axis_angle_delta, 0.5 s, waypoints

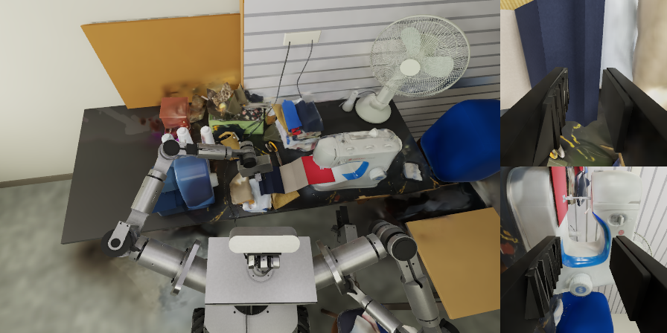R 208 -375 152, 100 -4 0, 0 0 100, 40. L 400 -36 94, 3 -24 -97, -11 96 -24, 26. Camera -157 48 1233, 48 -3 -88, -1 -100 2

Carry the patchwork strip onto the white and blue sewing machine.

right position: 0.1 -0.1 -0.2; rotation: -0.89 0.42 0.16 0.1; gripper: 4.0
left position: -0.1 1.2 4.9; rotation: -0.51 -0.21 0.83 0.4; gripper: 2.6
